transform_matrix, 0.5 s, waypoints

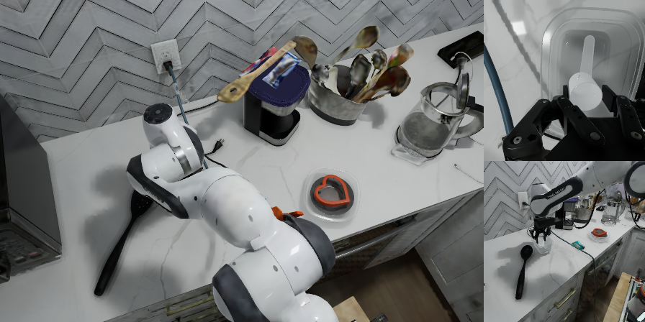R 658 58 51, 0 0 -100, 29 96 0, 52. Camera 68 146 1138, 44 -23 -87, -46 -89 0
matrix: -0.956 0.295 -0.004 0.658 0.295 0.956 0.001 0.058 0.004 0.000 -1.000 0.051; gripper: 0.052

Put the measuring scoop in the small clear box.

matrix: -0.955 0.296 -0.006 0.659 0.296 0.955 0.004 0.058 0.007 0.002 -1.000 0.084
